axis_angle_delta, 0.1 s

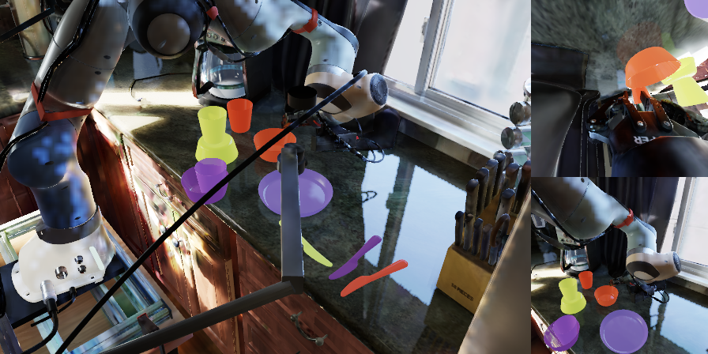R 606 -26 82, -3 79 -61, -96 15 24, 34. Camera -147 -859 746, 50 62 -60, 78 -62 0

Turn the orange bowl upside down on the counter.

position: 0.7 -0.1 0.1; rotation: 0.92 -0.29 0.28 5.6; gripper: 3.4
